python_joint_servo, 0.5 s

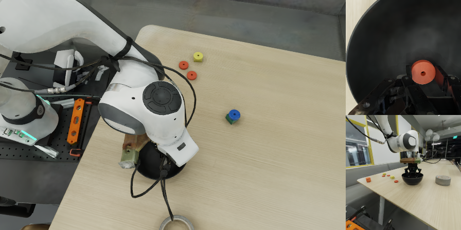R joints -2 7 -11 -135 3 143 -17, 500 -119 23, 0 0 -100, -1 100 0, 36. Camera 536 -342 731, -4 46 -89, 100 9 0
arm.servo_j([-0.034, 0.126, -0.199, -2.351, 0.049, 2.495, -0.290])
arm.gripper.move(0.036)

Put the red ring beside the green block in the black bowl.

arm.servo_j([-0.033, 0.116, -0.200, -2.351, 0.045, 2.485, -0.286])
arm.gripper.move(0.052)
